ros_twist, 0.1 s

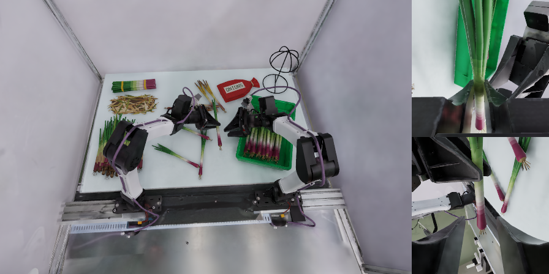R 272 -100 148, 16 89 -42, -1 -42 -91, 42. L 321 -51 129, 24 -87 -42, 2 -43 90, 13. Camera -169 13 963, 45 -1 -89, -5 -100 -1

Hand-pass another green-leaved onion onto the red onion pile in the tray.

right_twist: {linear: {x: 0.004, y: 0.047, z: -0.010}, angular: {x: 0.00, y: -0.10, z: 0.08}}
right_gripper: {position: 0.042}
left_twist: {linear: {x: 0.000, y: 0.000, z: 0.000}, angular: {x: 0.00, y: 0.00, z: 0.00}}
left_gripper: {position: 0.011}
